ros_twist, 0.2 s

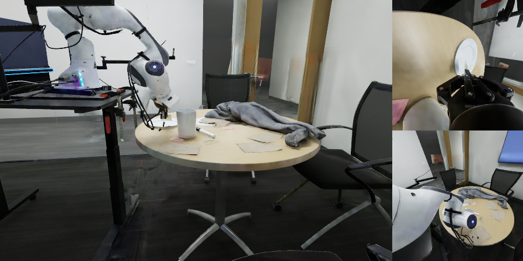R 418 -87 74, -5 72 -69, -8 69 72, 1. Camera 618 -1175 332, -4 95 -29, 100 4 0

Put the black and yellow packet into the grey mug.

twist: {linear: {x: 0.061, y: -0.061, z: 0.148}, angular: {x: -0.58, y: -0.21, z: 0.34}}
gripper: {position: 0.000}
